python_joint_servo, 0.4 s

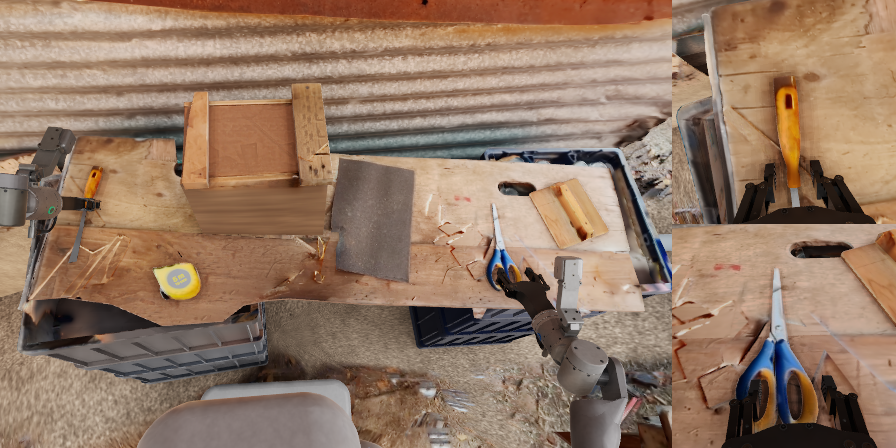R joints -48 45 35 -103 49 23 13, 372 -522 23, 82 -3 -57, -2 -100 1, 57. L joints -74 62 86 -78 -99 52 15, 542 386 19, 42 -5 -90, -12 -99 0, 34. Camera 118 -10 889, 39 -13 -91, -6 -99 12
right.servo_j([-0.832, 0.791, 0.617, -1.802, 0.862, 0.398, 0.219])
right.gripper.move(0.057)
left.servo_j([-1.293, 1.082, 1.503, -1.358, -1.733, 0.908, 0.263])
left.gripper.move(0.034)

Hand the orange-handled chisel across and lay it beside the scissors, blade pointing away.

right.gripper.move(0.058)
left.servo_j([-1.290, 1.072, 1.507, -1.344, -1.727, 0.906, 0.256])
left.gripper.move(0.000)
